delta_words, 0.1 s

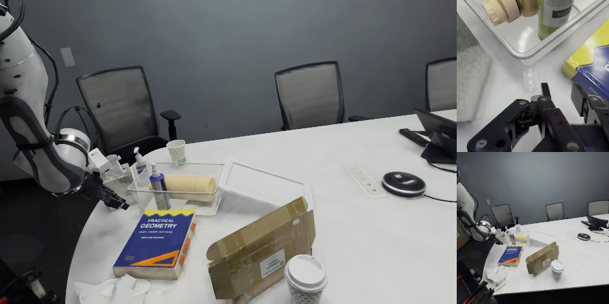R -413 542 756, 44 82 36, 62 1 -79, 31. Camera 637, -5 45 89, 99 10 0

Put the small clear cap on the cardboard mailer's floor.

R left 10 down 40 away 36 tipnear 1 ccw 4 open 20
